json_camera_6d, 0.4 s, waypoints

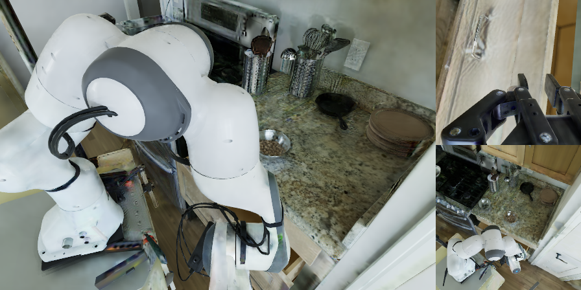R 54 300 801, 10 -4 99, 45 -89 -8, 26. Camera 586, 0 -73 -68
{"arm": {"position": [0.054, 0.300, 0.801], "rotation": [-0.887, -0.457, 0.068, 0.453, -0.889, -0.076], "gripper": 0.026}}

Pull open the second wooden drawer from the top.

{"arm": {"position": [0.077, 0.283, 0.766], "rotation": [-0.814, -0.514, 0.272, 0.556, -0.824, 0.106], "gripper": 0.062}}
